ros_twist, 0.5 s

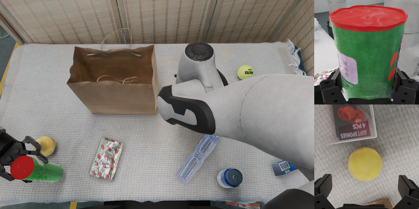R 454 -114 116, 0 0 -100, -88 48 0, 85. L 200 371 164, -51 -79 -34, -84 55 -1, 61. Camera 134 -19 866, 39 1 -92, 1 -100 -1

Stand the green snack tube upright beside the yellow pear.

right_twist: {linear: {x: 0.000, y: 0.000, z: 0.000}, angular: {x: 0.00, y: 0.00, z: 0.00}}
right_gripper: {position: 0.085}
left_twist: {linear: {x: -0.001, y: -0.001, z: 0.000}, angular: {x: 0.00, y: 0.00, z: 0.00}}
left_gripper: {position: 0.061}
